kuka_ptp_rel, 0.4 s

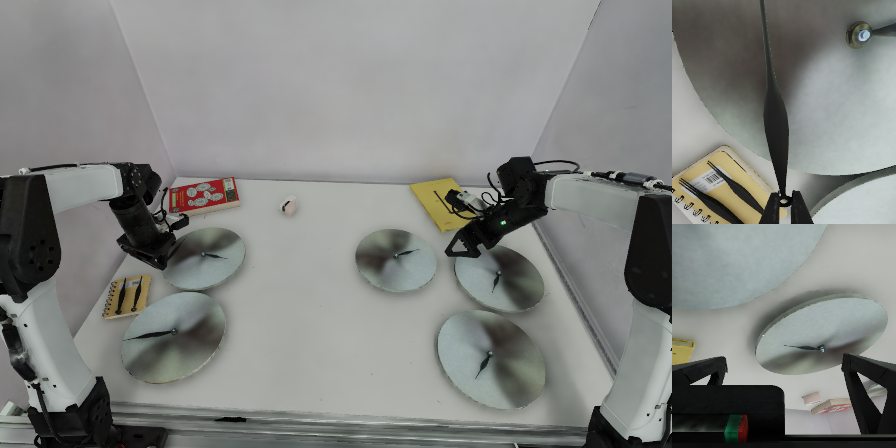R joints 9 113 86 -44 -29 -34, 424 -255 105, 20 51 -83, -76 62 20, 96. L joints 5 109 80 -60 0 25, 351 432 72, 1 0 -100, -34 -94 -1, 9. Camera -148 9 691, 73 3 -69, 5 -100 1

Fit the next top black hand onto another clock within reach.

R: PTP_REL {A1 1.81, A2 11.16, A3 13.37, A4 -7.63, A5 4.08, A6 -21.60}
L: PTP_REL {A1 -6.27, A2 10.46, A3 14.94, A4 -3.60, A5 -0.26, A6 12.95}
L: GRIP(0.0)
